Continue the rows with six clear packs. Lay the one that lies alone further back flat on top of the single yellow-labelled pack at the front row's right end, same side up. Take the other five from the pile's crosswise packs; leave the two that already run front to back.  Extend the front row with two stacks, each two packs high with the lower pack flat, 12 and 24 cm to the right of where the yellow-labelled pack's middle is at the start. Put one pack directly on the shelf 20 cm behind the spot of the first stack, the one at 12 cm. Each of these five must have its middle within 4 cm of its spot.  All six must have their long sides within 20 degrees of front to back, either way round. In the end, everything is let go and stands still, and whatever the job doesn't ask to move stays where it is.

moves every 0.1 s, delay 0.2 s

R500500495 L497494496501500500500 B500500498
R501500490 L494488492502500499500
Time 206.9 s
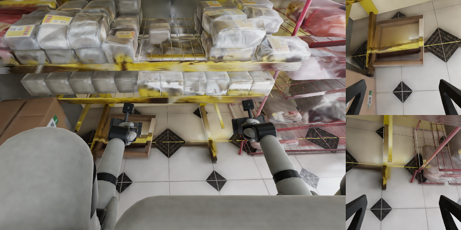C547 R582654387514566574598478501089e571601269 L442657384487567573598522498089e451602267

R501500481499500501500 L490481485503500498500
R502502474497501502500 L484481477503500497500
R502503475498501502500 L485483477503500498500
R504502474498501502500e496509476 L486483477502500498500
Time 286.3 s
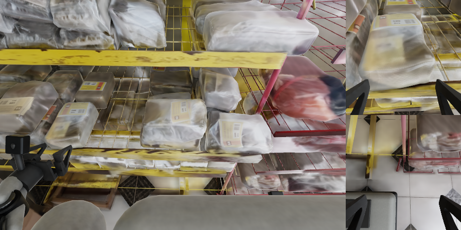C547 R586683295500579562600500500089e606582214 L413611323512531594599500487080e460600206

L526482511497521501505e482500513
L524481511497521501500e482502518
L523481512498520502500
L524483513498520502500
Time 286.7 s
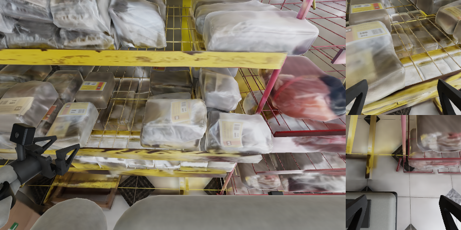C547 R586683295500579562600500500089e606582214 L424605325538535585591499459086e452599208

L528489516498520502500
L531491520498520502500
L522495514499513502500e484498517
L520496515500512503500e485498518
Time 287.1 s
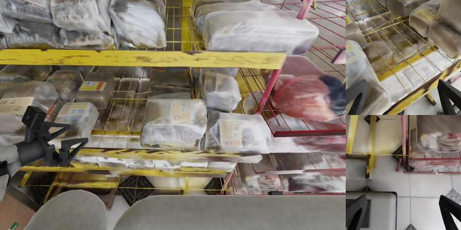C547 R586683295500579562600500500089e606582214 L434602330558539571577499437086e443597214

L526499518499515502500
L524498516499514501500
L521494518500514503500
L527499520499516503500
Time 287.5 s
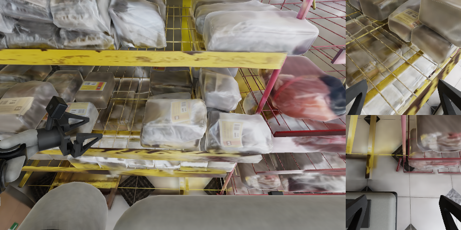C547 R586683295500579562600500500089e606582214 L443602335569542559565500424086e436595221

L523498516500513503500
L519495520501514503500
L521500524500516503500
L517499520500513503500
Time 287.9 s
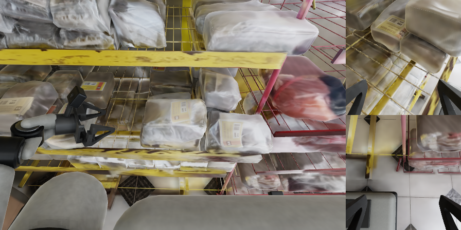C547 R586683295500579562600500500089e606582214 L451602341577544545551499414086e428591231

L513495523502513503500
L514502529500516503500
L511501525500513503500
L508493528503512504500
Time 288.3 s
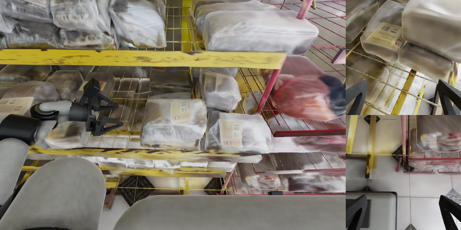C547 R586683296500579562600500500089e606582214 L459606350584547527532497405086e421586245

L512498530502515503500
L510501525500513502500
L507495525503508501500e503484535
L509498522503506501500e505486530
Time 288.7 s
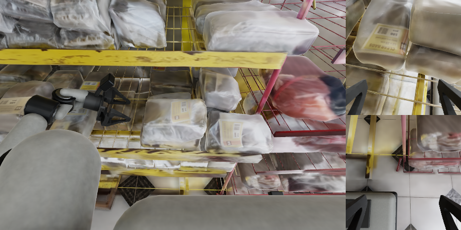C547 R586683295500579562600500500089e606582214 L463609359586550511515497401086e419579261

L507503519501505501500
L506501516501505500500
L506499513502504500500
L505498508502503500500e501489512
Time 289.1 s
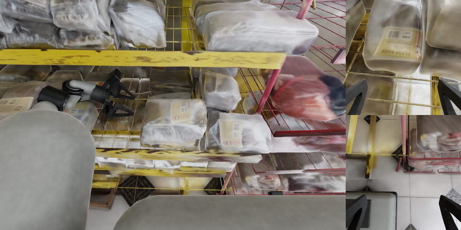C547 R586683295500579562600500500089e606582214 L465610366586551506508498400086e422575271

L504500506e498487509
L502500507
L499499508
L502499508501501500500
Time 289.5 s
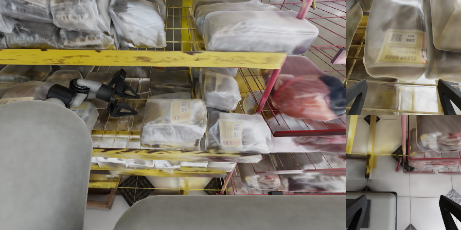C547 R586683295500579562600500500089e606582214 L467611368586551503505498400086e424574276

L505503507
L504501505e501490509
L502498502e498489505
L500495502
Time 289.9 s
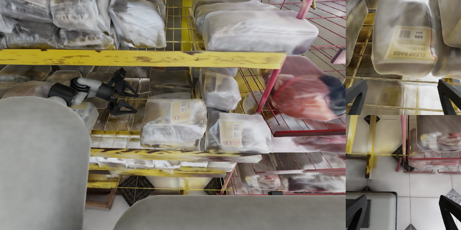C547 R586683295500579562600500500089e606582214 L468613370586551502504498400086e425573278

L496495503
L497495503
L498495503
L498496502
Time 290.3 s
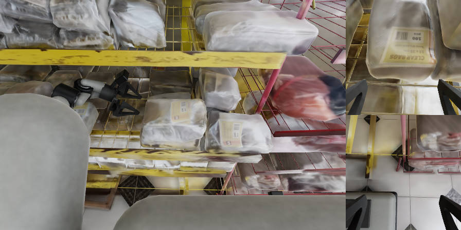C547 R586683295500579562600500500089e606582214 L469613370586551501503498400086e425572279

L498498501
hold
hold
hold
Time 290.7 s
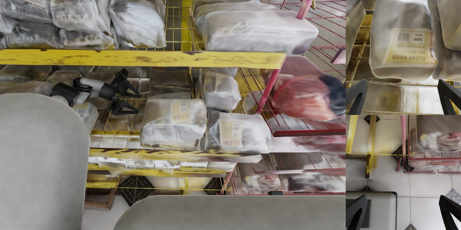C547 R586683295500579562600500500089e606582214 L468613370586551502503499400086e425572279

hold
L505501501
L511504502501501500500
L519509503
L526513503
L526514500
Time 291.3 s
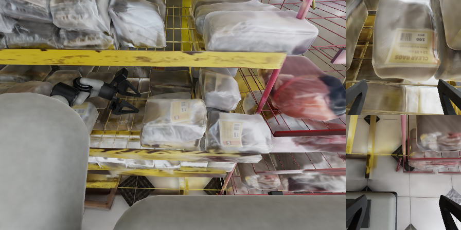C547 R586683295500579562600500500089e606582214 L469613372586551504504501400086e425572280

L521511499e505500505
L513508499499501500496e502497503
L508505498
L505501499500500500476
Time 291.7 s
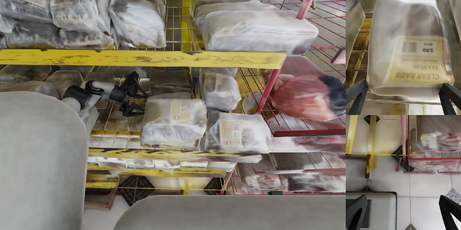C547 R586683295500579562600500500089e606582214 L477618372586551502503500400085e427573281

L506499500500500500479
L506499499500501500467
L507500498500501500474
L506500498500501500460
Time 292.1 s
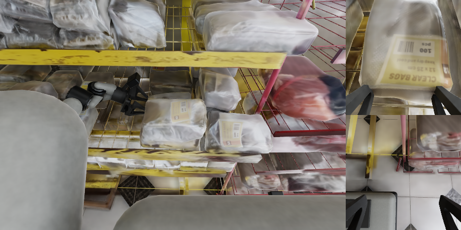C547 R586683295500579562600500500089e606582214 L477618373586551504504501400064e428573281

L506500498500501500460
L505500498499501500460
L504500498499501500460
L504500498
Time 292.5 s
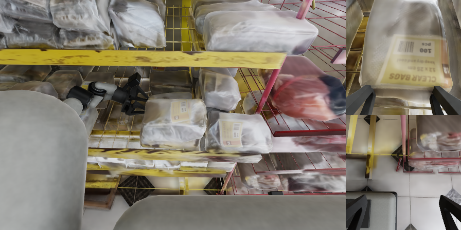C547 R586683295500579562600500500089e606582214 L478618373586551504504501400062e428573281

L503496498500501498490
L501493499
L497485499500501494490
L495477498500501491490
L491472501501500490490e494492499
L489472502502500492490e493490499
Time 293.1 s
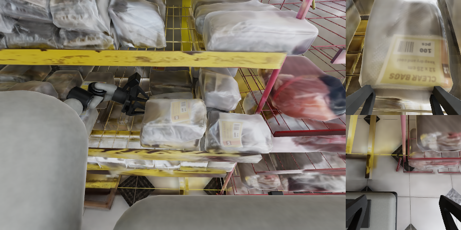C547 R586683295500579562600500500089e606582214 L478615371589545502502499400062e427573281

L492477502502500494490
L495482501502500495490
L497486502502500497490
L500491501
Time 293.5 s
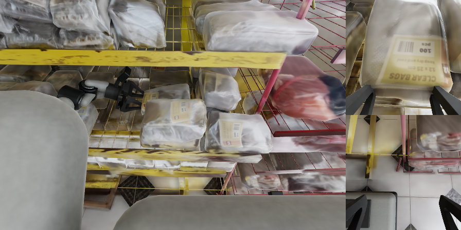C547 R586683295500579562600500500089e606582214 L474608371592539503504499400062e425571280

L501493501
L501493501
L501493501
L501493501
L501493501
L500495501
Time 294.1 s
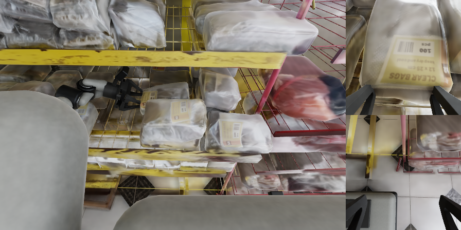C547 R586683295500579562600500500089e606582214 L474608371593538503503499400062e425571280

L500497501
L500498500
L500498501
hold
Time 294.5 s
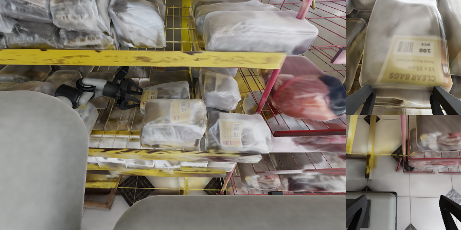C547 R586683295500579562600500500089e606582214 L474607372593537503503500400062e425571280

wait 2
L494495500500499498490
L489492500500497495490
L480490498500492493490
L475494494499488493490
L475499492499483494490
L479504491498481496490
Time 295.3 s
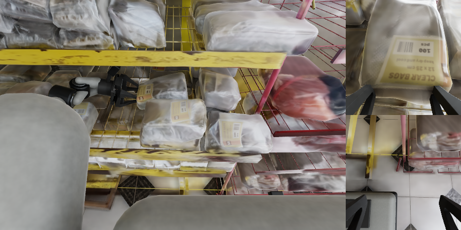C547 R586683295500579562600500500089e606582214 L469600372595528512512502401062e422571275

L482507488498481497490
L481508487498481498490
L479506481498481499490e477475464
L479504474498481500490e475459466
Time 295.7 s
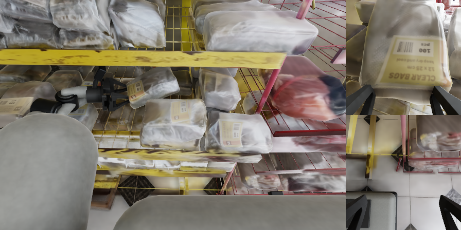C547 R586683295500579562600500500089e606582214 L461599370590522538539500408062e414567262

L481505472498486502490
L489510477497491503490
L491515473495491503490e501407533
L491511479495493503490
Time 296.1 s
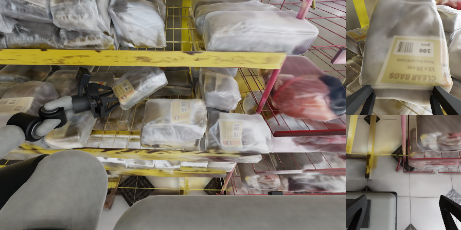C547 R585683296500579562600500501089e606582214 L453596363580518558558501419062e407550255

L490499488498495504490
L486486489502490502490
L481492475500485503490
L484497477498489503490
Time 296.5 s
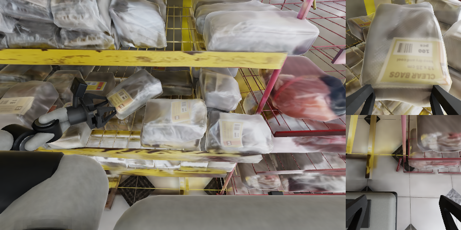C547 R586683295500579562600500500089e606582214 L450598355572522566568499427062e409529262

L481492482498489504490
L477488480498487504490
L481494483497489503490
L478494485497489503490
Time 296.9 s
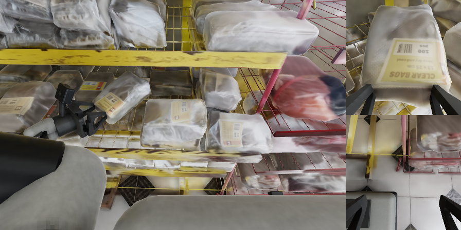C547 R586683295500579562600500500089e606582214 L442597346557528577581498441062e413516263

L474491483496486503490
L478494485496489503490e508481491
L477493486497489504490e508482489
L476491483496487504490
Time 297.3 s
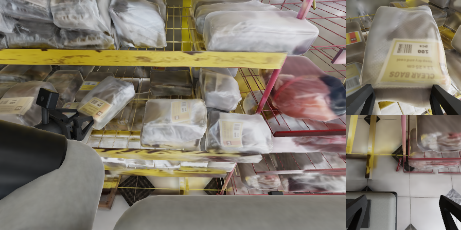C547 R586683295500579562600500500089e606582214 L432596339541535584590497457062e418506261

L482494485497490503490
L477494487497488503490
L471494485497484503490
L477496487497488502490e505489488
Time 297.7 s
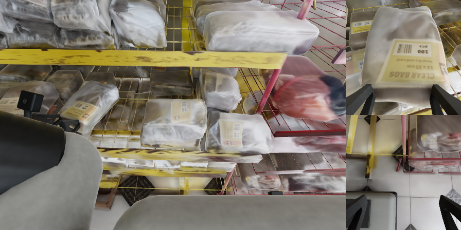C547 R586683295500579562600500500089e606582214 L425594335528539588596498471062e421500258

L479499493498490502490e500496487
L479501496499489502490
L482502496499490502490
L486507496498492501490
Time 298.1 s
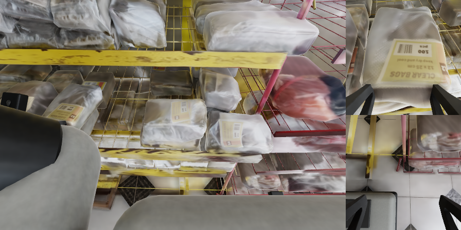C547 R586683295500579562600500500089e606582214 L416593332510542590599499489063e422498255

L489511496498494500490
L491511496498496500490e493509494
L494512496498498501490e493508494
L497508498
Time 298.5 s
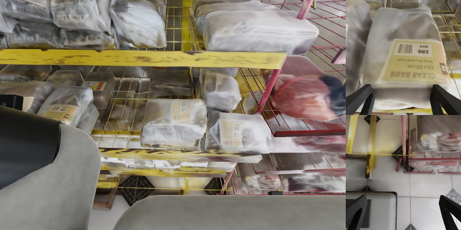C547 R586683295500579562600500500089e606582214 L412596331502544590600499498063e421500255

L499510497498500501490
L499510496497501501490
L499511495497501501490
L499512495497501501490
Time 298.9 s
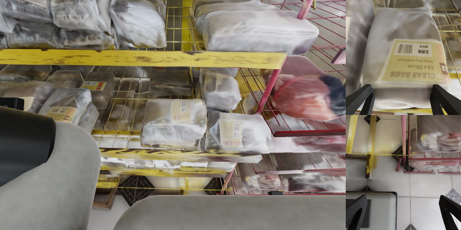C547 R586683295500579562600500500089e606582214 L411597332501543590600499499063e419502254

L499511493497501501514
L500511490496500500508e497503494
L500510490496500500518e498503494
L499506493498501501512
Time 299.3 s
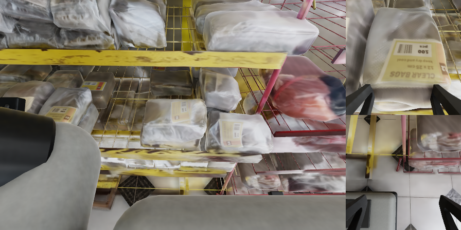C547 R586683295500579562600500500089e606582214 L411598332502544590600499499070e419503254

L498506494498501501508
L498506494
L499506494
L499506495
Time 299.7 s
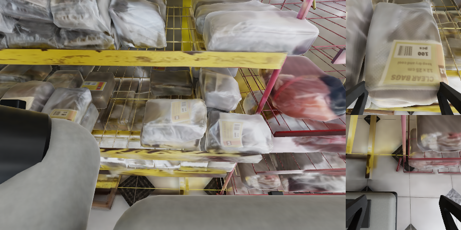C547 R586683295500579562600500500089e606582214 L411598331501544590600499499081e418503253

L499505495
L500504496
L501503497
L500502498
